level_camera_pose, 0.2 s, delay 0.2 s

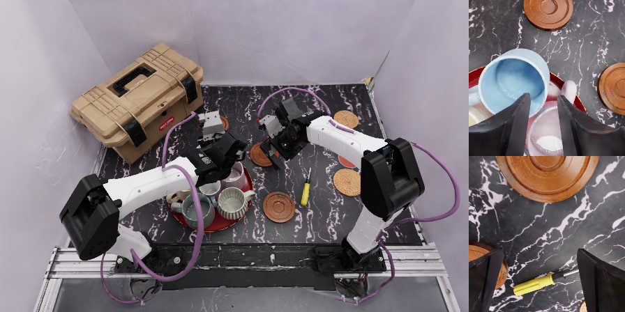R 147 772 444, -24 94 23, 72 2 69, 78. L -74 695 442, -15 51 85, 97 -9 22, 28. Camera 852, -2 86 51, 100 3 0
R537693361476594523572502569078 L482674361485551585597491522028

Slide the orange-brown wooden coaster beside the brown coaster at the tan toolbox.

R536700364491599508567501574078 L481678363483546587596487526027
